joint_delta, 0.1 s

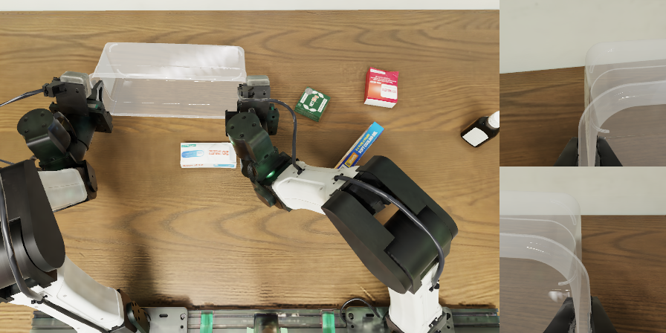R joints 44 120 60 42 37 14, 454 35 119, 96 8 -26, 7 -100 -6, 8. L joints 20 108 39 57 27 7, 460 345 131, 97 -11 -20, -11 -99 -2, 6. Camera 61 34 787, 33 0 -95, 0 -100 0

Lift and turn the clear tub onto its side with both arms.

R498552485619508433492 L485567469602459474494
